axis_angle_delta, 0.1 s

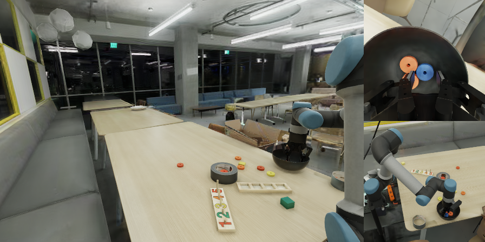R 376 -448 42, 0 1 -100, -99 -17 0, 41. Camera 195 563 477, 68 -69 -24, -72 -70 -3

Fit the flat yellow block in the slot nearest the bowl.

position: 0.0 0.0 1.7; gripper: 4.9
